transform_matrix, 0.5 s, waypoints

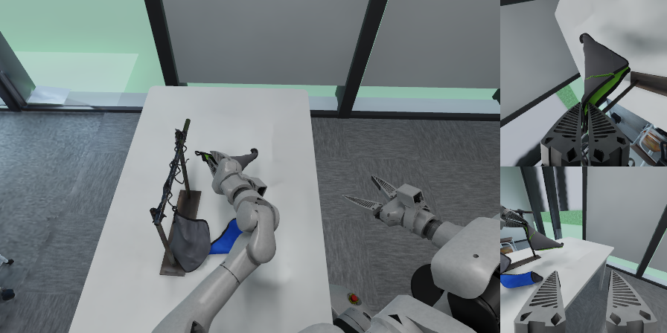R 337 -264 217, 93 -1 -37, -1 -100 0, 119. L 658 78 296, 92 -15 -36, -21 59 -78, 12. Camera 53 363 1107, 50 -35 -79, -57 -82 0
right matrix: 0.373 -0.005 0.928 0.337 0.003 -1.000 -0.007 -0.264 0.928 0.005 -0.373 0.217; gripper: 0.119
left matrix: -0.330 -0.208 0.921 0.658 -0.792 0.591 -0.150 0.078 -0.513 -0.779 -0.360 0.296; gripper: 0.012

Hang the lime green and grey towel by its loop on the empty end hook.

left matrix: -0.330 -0.210 0.920 0.670 -0.793 0.591 -0.150 0.104 -0.513 -0.779 -0.361 0.276; gripper: 0.000
